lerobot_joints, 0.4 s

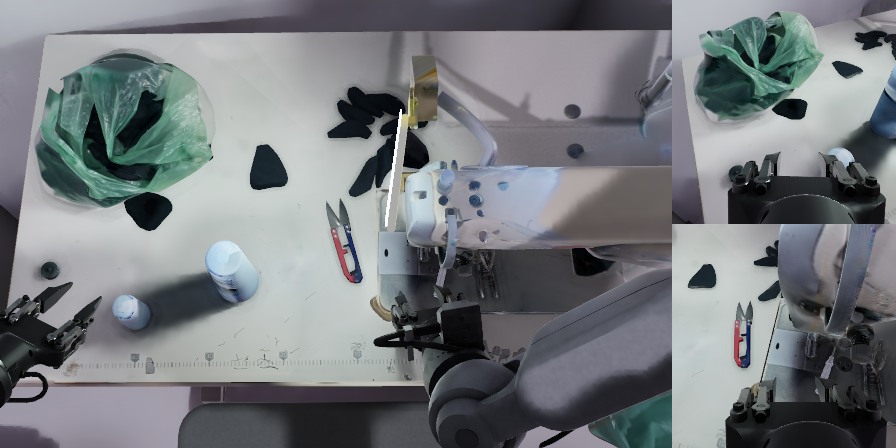R joints 22 55 -117 123 109 32 58, 367 -128 57, 59 10 -80, 17 -99 0, 47. L joints 44 -4 45 -111 -63 -9 -12, 364 306 80, 68 -34 -65, -44 -90 1, 44. Camera 110 -16 1091, 32 0 -95, -1 -100 0
{"right_j1.pos": 21.9, "right_j2.pos": 54.7, "right_j3.pos": -116.6, "right_j4.pos": 122.7, "right_j5.pos": 109.3, "right_j6.pos": 32.2, "right_j7.pos": 58.3, "right_grip.pos": 52, "left_j1.pos": 43.8, "left_j2.pos": -3.8, "left_j3.pos": 45.2, "left_j4.pos": -110.8, "left_j5.pos": -63.1, "left_j6.pos": -9.0, "left_j7.pos": -11.5, "left_grip.pos": 50}

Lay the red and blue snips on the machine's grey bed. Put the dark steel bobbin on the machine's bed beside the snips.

{"right_j1.pos": 13.9, "right_j2.pos": 60.4, "right_j3.pos": -109.0, "right_j4.pos": 116.2, "right_j5.pos": 104.3, "right_j6.pos": 31.8, "right_j7.pos": 64.0, "right_grip.pos": 53, "left_j1.pos": 42.8, "left_j2.pos": -5.5, "left_j3.pos": 44.3, "left_j4.pos": -101.5, "left_j5.pos": -64.6, "left_j6.pos": -10.9, "left_j7.pos": -4.3, "left_grip.pos": 51}
